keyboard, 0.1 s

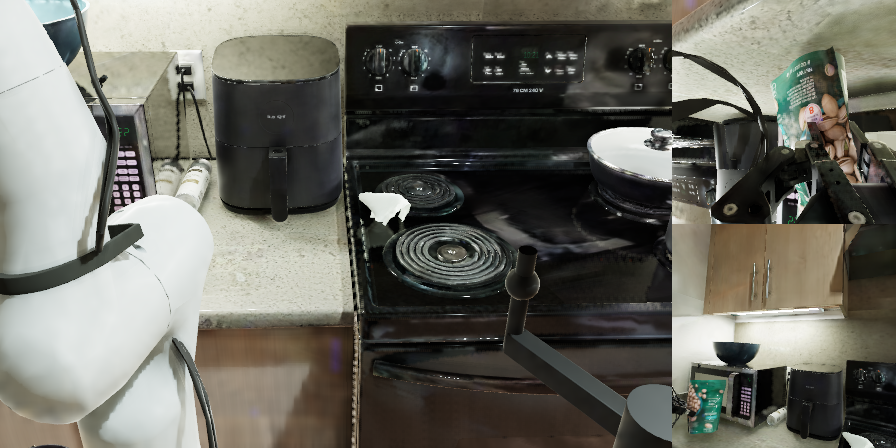R -511 586 933, 46 55 70, -84 2 54, 26. Camera 697, 0 51 86, 100 0 0

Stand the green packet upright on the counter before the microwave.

> a1 f3 w1 x26
